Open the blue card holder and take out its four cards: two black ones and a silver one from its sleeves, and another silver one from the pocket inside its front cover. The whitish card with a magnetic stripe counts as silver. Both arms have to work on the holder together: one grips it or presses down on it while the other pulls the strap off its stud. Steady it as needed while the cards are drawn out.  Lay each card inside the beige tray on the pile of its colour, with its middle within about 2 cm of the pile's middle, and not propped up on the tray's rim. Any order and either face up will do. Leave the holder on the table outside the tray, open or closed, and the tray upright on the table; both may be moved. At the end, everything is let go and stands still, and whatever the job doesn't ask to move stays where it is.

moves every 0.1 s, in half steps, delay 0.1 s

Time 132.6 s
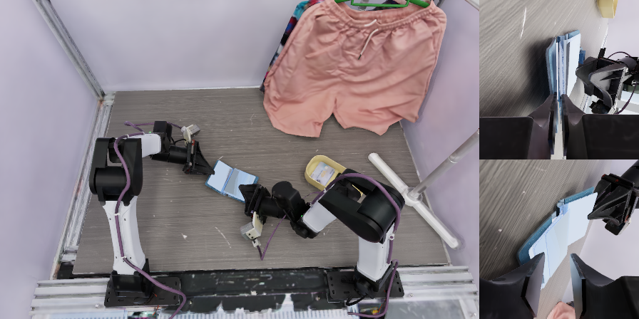C560 R498719345415541532461409515031 L476719363592539502539409486005

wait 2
R496502502
R492500504
R488500506
R485498507
R487498508
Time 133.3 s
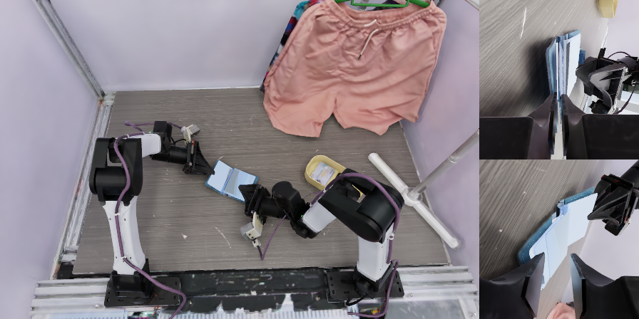C560 R498719345415541532461409514031 L476719363592539502539409486005

R488498509
R491498506
R492498507
R492500507
R492500507
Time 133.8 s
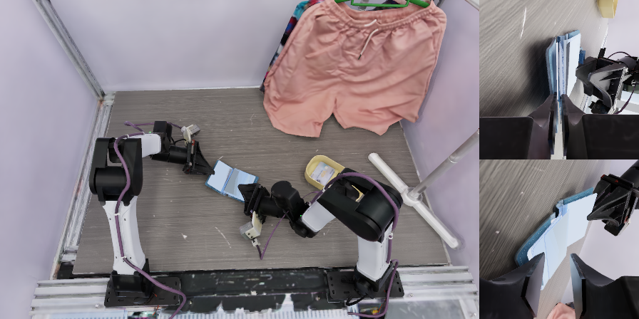C560 R497719345415541532461409514031 L476719363592539502539409486005

R494500505
R495498504
R495498504
R495498504
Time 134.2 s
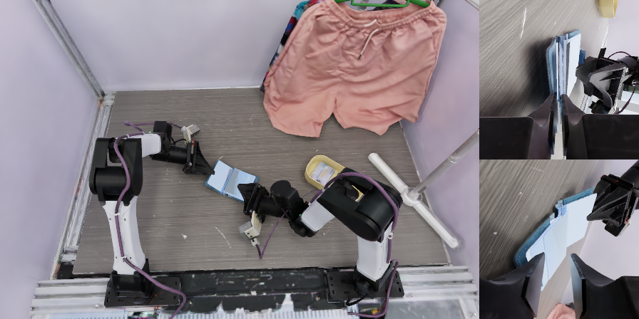C560 R497719346415541532461409514031 L476719363592539502539409486005

R495498504
R495498504
R495498504
R495498504
R495498504
R495498504
R495498504
R495494504
R496490502
R496486502
R496482502
R496478502
R496474502
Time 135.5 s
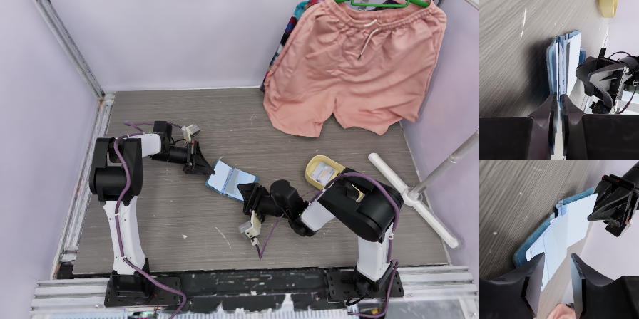C560 R497719346415542532460409515031 L476719363592539502539409486005

R496470502
R496466502
R496468502
R496470502504502505500
